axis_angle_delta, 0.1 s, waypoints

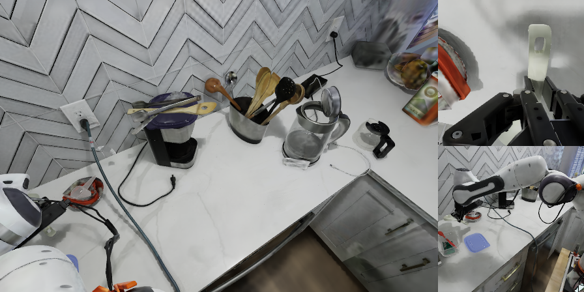R 786 214 73, 26 8 -96, -25 97 2, 18. Camera 230 -74 761, 48 -40 -78, -64 -77 0

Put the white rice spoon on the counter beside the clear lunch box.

position: 2.7 1.7 -3.7; rotation: 0.14 -0.34 -0.93 1.6; gripper: 0.0
